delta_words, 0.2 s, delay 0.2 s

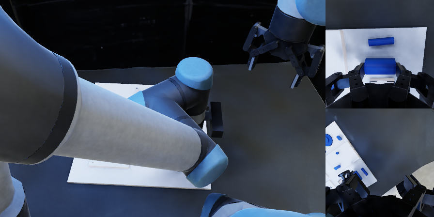R 243 407 458, 1 100 0, 81 -1 -58, 85. L 75 673 439, 0 100 1, -6 1 -100, 55. Camera 717, 2 75 66, 100 -2 0

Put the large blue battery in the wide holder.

R right 0 L right 2 up 12 away 1 tipaway 0 close 41
